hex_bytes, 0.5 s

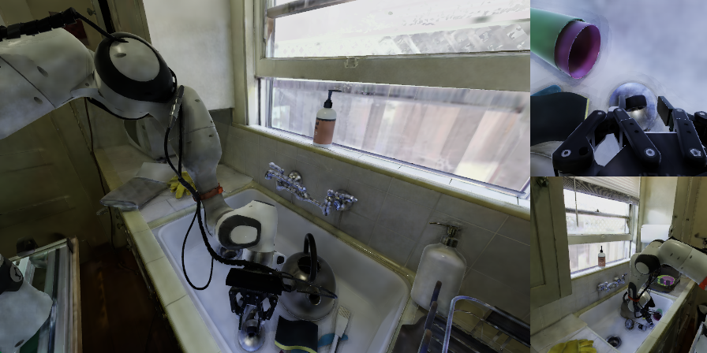R -32 627 294, -10 85 -51, -99 -2 16, 46. Camera 501, 1 46 89, 100 -2 0

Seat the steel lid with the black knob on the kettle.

7FF7FA8018008008007A6
